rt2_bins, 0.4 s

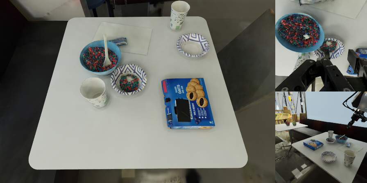R 493 -245 231, 42 -2 -91, 6 100 0, 39. Camera 1027 -247 580, -45 5 -89, 13 99 0

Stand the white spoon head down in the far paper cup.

0 126 98 110 129 121 121 139
